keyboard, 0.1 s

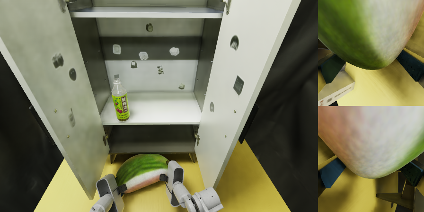R 39 749 459, -21 58 79, 10 -79 61, 74. L -196 761 382, 0 73 68, 41 62 -67, 75. Base. Camera 812, 0 58 81, 100 0 0

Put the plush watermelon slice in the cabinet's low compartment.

R> d1 r1 s7 e1 x11 L> a1 r1 s6 x6
